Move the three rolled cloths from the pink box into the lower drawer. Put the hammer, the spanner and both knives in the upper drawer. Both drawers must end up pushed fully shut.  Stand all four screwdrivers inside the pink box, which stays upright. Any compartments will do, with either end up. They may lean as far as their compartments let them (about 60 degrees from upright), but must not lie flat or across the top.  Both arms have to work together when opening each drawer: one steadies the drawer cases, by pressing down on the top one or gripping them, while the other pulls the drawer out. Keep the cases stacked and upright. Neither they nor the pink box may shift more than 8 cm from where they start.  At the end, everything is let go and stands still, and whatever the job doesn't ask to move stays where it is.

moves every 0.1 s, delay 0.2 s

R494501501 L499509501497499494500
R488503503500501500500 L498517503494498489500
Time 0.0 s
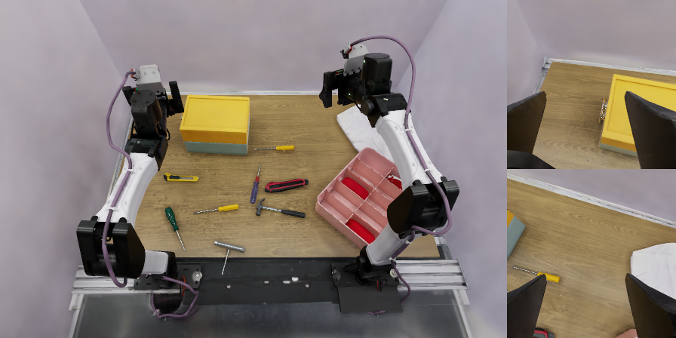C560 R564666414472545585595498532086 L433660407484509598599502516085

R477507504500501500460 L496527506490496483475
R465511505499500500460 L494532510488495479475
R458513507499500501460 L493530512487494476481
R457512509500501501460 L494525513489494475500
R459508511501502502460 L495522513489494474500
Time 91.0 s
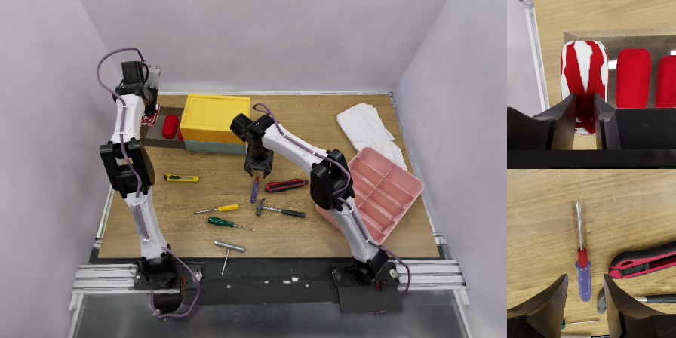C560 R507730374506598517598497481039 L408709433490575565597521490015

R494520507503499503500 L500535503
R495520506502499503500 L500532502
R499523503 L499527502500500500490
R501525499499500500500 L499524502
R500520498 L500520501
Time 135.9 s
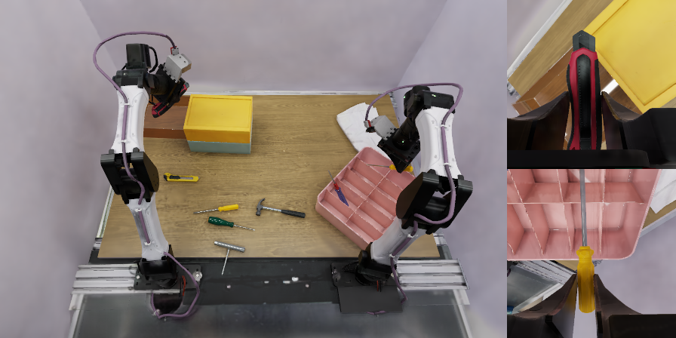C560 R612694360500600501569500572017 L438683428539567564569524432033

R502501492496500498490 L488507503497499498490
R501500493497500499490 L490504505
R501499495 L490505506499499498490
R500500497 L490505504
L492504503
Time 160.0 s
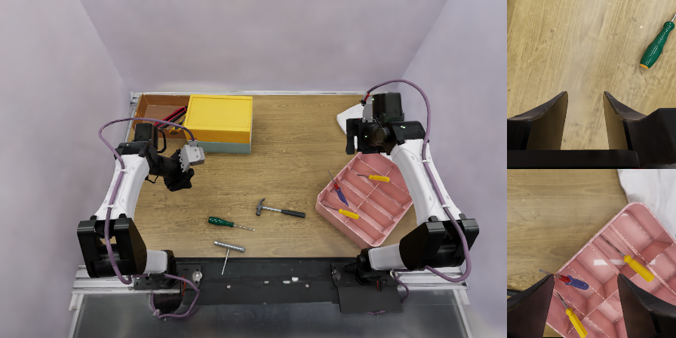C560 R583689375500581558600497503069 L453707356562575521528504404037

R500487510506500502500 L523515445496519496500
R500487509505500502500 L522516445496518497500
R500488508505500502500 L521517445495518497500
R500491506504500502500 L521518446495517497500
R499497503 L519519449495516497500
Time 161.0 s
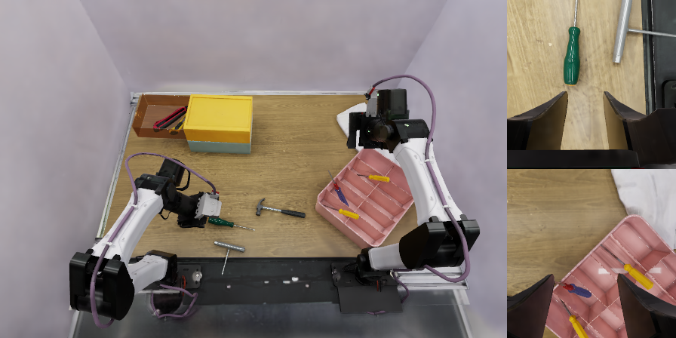C560 R584685379499577563600500502069 L466717327564576493486503401037

L508511480496505498500
L506509483496503498500
L505510485495502498500
L505513484494501498500
L505513484494501499500
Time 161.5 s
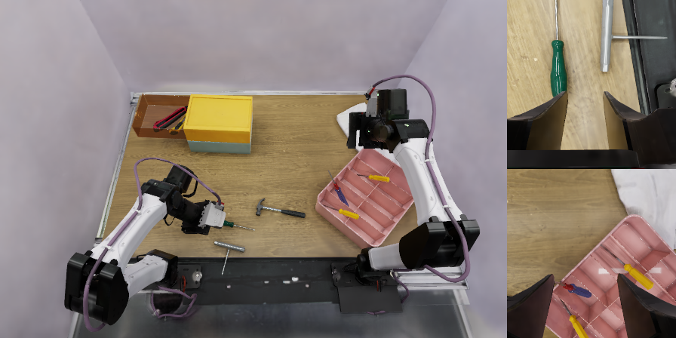C560 R584685379499577563600500502069 L469720322564576487477503403037

L504511485494501499500
L503508487495500499500
L501507489495499499500
L500507488494499499500
L499507488494499499500
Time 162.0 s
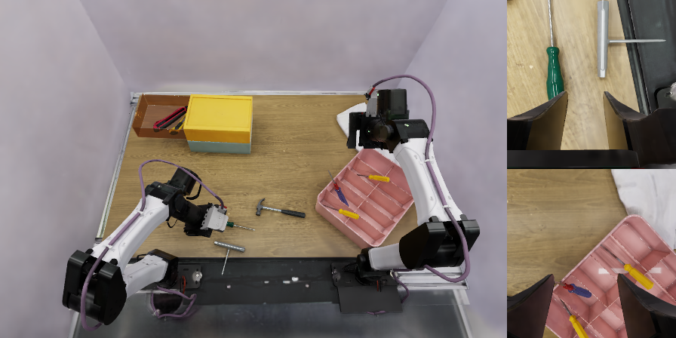C560 R584685379499577563600500502069 L471722321563576486474503403037

L499507487494499499500
L500506489495499499500
L501502492496499498500
L502499496
L502498498
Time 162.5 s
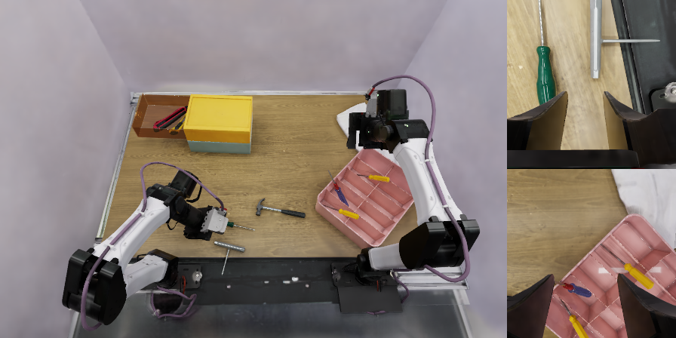C560 R584685378499578563600500502069 L470724319563576483475500403037

hold
hold
hold
hold
hold
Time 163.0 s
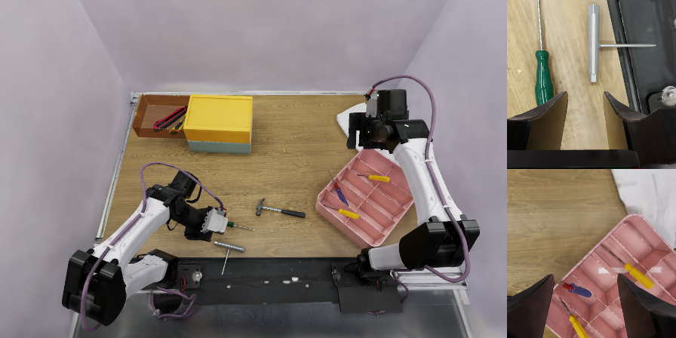C560 R584685378499578563600500502069 L471723318565574483475499403037

hold
L504505502502499500500
L509510503503498500500
L514517499502499500500
L518521496
L517521497503500500500
L516519501503500500500
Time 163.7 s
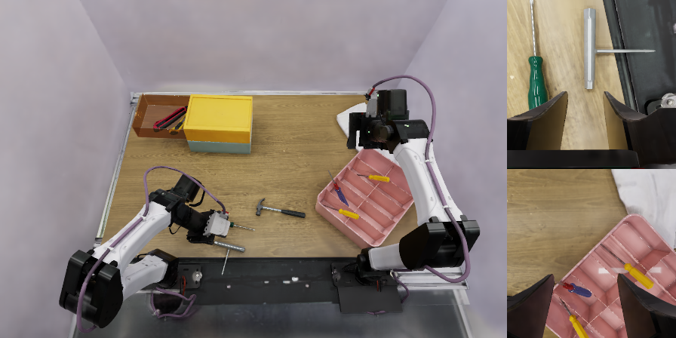C560 R584685378499578563600500502069 L473727316565574481474498403037

L514515507505499501500
L512515509505499501500
R494502497499498499500 L507517506503498502500
R488504495499495499500 L502518505502498503500
R477508490498492498482 L500513506503498503500
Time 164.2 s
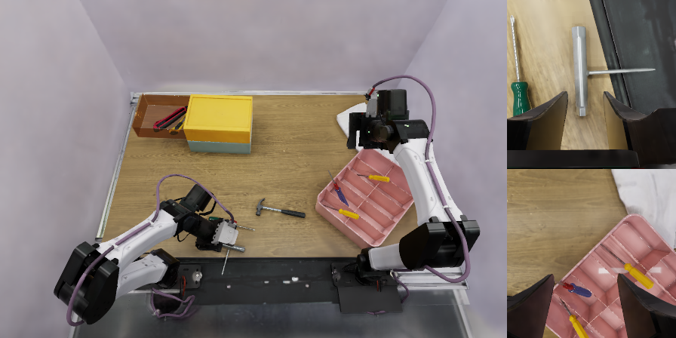C560 R584685378499578563600500502069 L478734312565573479472498404037

R468509486498489498482 L500508507503499503500
R462510484498487497487 L500505507503499503462
R462510483498487496500 L500504505502500503462
R463511484498487496500 L498502503502500504475
R464512484498488496500 L496500501501500504486
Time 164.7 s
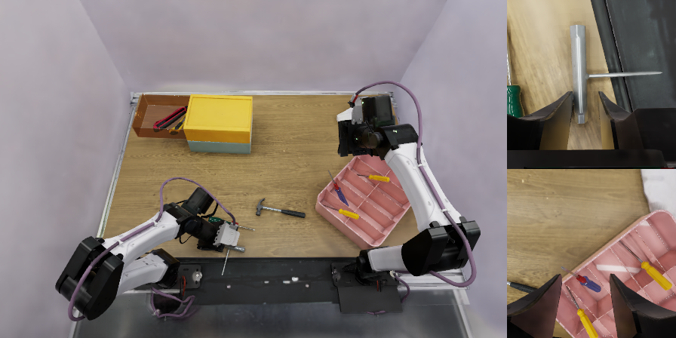C560 R573688374491580560599500515052 L479737312565573479473497404020

R464512485498488496500 L494493500500499505486
R464511485498488496500 L493487499499499506486
R463510486499488496500 L496473503500497504490
R463512486498489496500 L499460508503496502490
R463515486498489496500 L497455519505491500490
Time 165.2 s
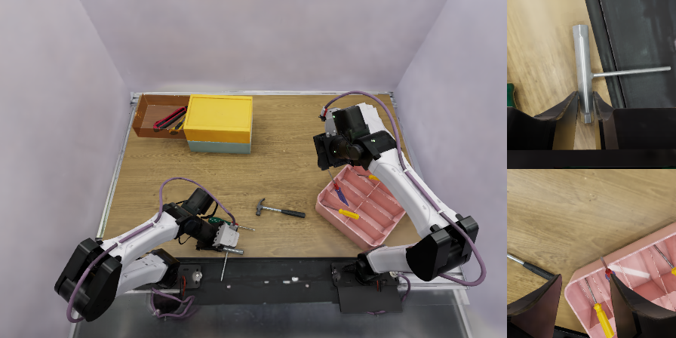C560 R556693366482582554594498535052 L478736310564574478473494404014

R463516487497489496500 L491457525505485500490
R462519488497489495500 L484466532503480501490
R462519488497488495500 L480471536502478501490
R461518488498488495500 L478474539502478501490
R460516488498488496500 L478475541503478501490
